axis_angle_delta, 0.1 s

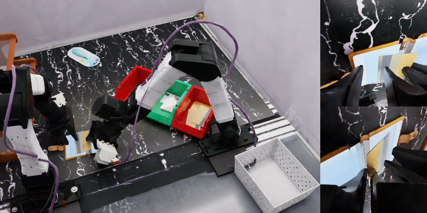R 165 138 26, 8 67 -74, 9 73 67, 6. L 204 198 21, -5 -33 -94, -10 -94 33, 31. Camera -579 169 964, 63 -24 -74, -36 -93 0

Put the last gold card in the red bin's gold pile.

right position: -0.1 -1.6 0.6; gripper: 0.0
left position: 0.2 -0.1 -1.4; rotation: 0.32 0.78 0.53 0.7; gripper: 3.0
